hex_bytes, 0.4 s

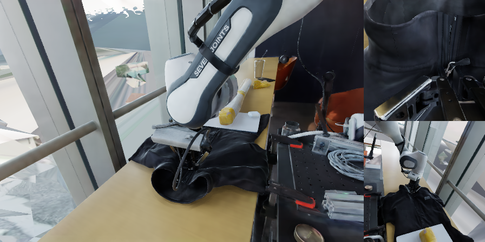R 1 382 463, 2 100 2, -90 1 44, 14. Camera 408, -4 42 91, 100 9 0

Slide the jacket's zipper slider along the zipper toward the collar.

6098018057F58097FDFFF
